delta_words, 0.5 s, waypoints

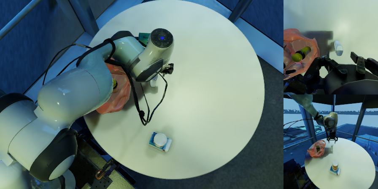R 58 1034 336, -1 100 -1, 100 1 -7, 75. Camera 1182, 0 97 23, 100 0 0

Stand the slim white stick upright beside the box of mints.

R right 2 down 64 tipaway 1 tipright 1 close 14
